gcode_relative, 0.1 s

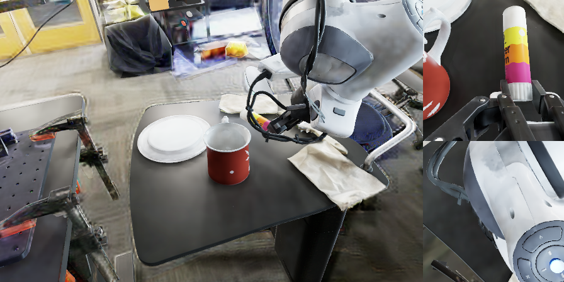R 609 37 48, -21 56 -80, 93 36 1, 29. Camera 346 -420 431, 18 77 -62, 95 -29 -8

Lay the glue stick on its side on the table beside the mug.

G91 G1 X-0.3 Y-0.1 Z-2.6 A0.0 B0.0 C0.0 S0.0
